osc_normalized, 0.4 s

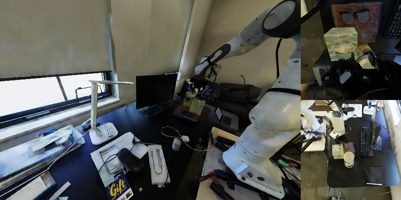R 374 -425 254, 3 -17 -98, 100 -1 4, 45. Camera 237 543 576, 51 -73 -45, -79 -61 8

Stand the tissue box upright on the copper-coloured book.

[-0.003, 0.000, -0.002, 0.004, 0.001, -0.006, 0.00]
